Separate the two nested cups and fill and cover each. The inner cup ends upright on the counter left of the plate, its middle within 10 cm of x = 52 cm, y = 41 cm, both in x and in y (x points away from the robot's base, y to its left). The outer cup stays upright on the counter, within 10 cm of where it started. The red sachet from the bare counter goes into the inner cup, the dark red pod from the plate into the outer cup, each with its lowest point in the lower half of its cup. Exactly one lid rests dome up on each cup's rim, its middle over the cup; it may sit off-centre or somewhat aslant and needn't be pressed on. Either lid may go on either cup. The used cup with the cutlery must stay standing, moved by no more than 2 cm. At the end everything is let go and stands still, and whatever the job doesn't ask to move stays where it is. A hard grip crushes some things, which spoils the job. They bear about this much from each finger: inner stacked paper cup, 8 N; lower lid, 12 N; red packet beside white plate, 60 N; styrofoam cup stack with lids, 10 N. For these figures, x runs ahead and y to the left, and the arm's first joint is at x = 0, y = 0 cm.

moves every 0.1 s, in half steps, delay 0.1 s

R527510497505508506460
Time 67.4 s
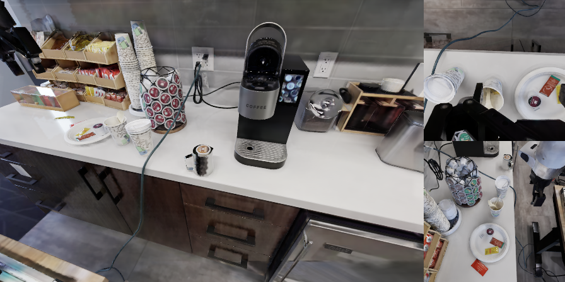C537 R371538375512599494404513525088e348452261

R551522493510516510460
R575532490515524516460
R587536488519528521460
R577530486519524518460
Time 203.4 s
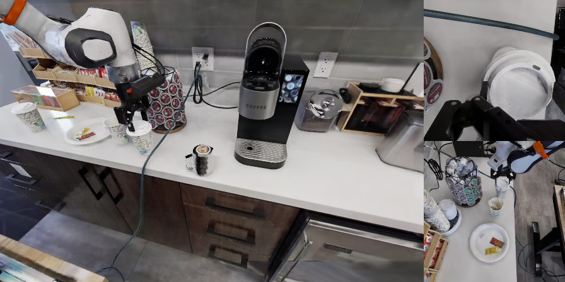C537 R430588388500600500470500404081e375458305

hold
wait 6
R500482500
R500466500
R497442494
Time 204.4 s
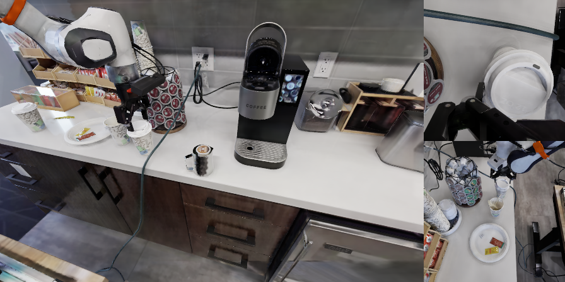C537 R430587388500600500470500404085e374458303

R493422487
R488410473
R485404460
R482410448
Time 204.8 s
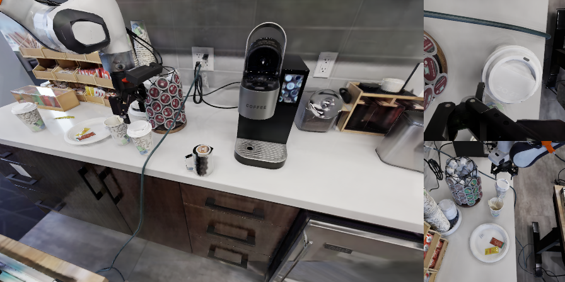C537 R429575386501600500470500405085e370455298

R477420440
R481448453
R484472468
R488492484
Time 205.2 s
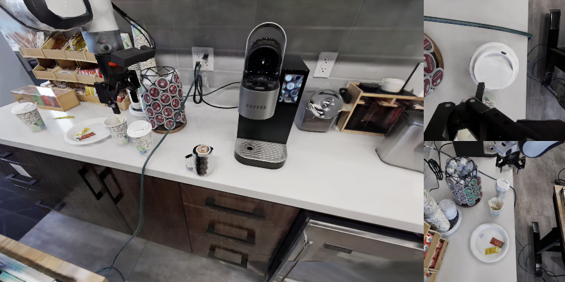C537 R428565379502600500469501405085e364452290

R492502491498496504500
R494504497500496506500
hold
hold
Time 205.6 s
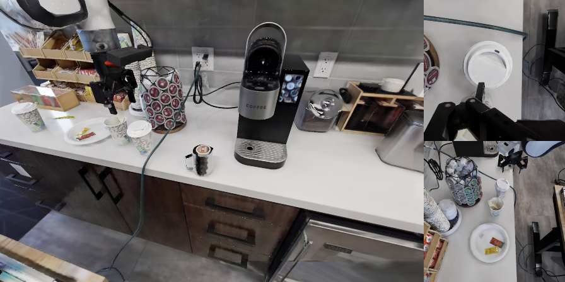C537 R427565378501600499469500405085e363452288

R497498506
R497498506
R497498506
R500498506
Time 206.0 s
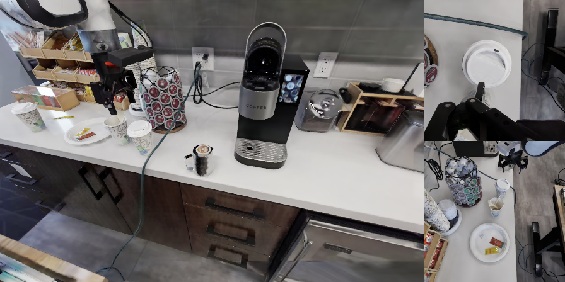C537 R426566378500600500470500404085e363452288

R501498504
R501498504
R501498504
hold
hold
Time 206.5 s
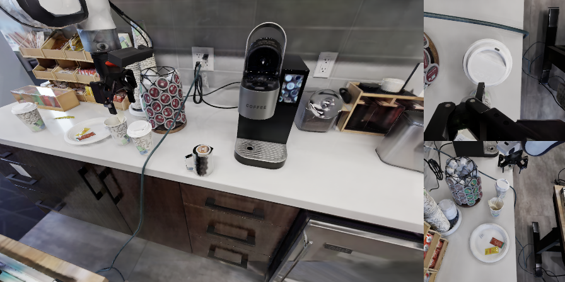C537 R426565378500600500470500405085e363452288

hold
hold
hold
hold
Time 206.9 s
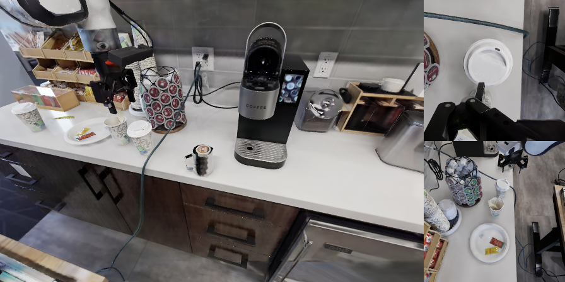C537 R426565378500600500470500405085e363452288

hold
hold
hold
hold
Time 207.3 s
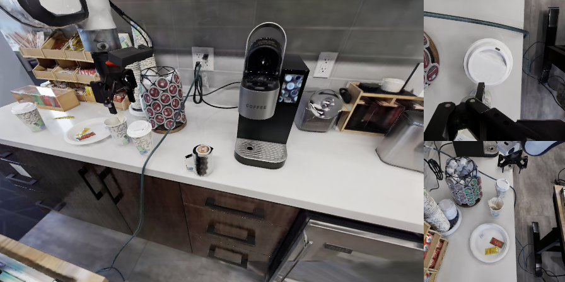C537 R426565378499600500470500404085e363452288

hold
hold
hold
hold
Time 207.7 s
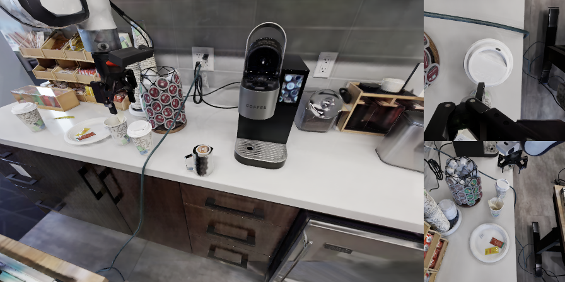C537 R426565378499600500470500404085e363452289

done
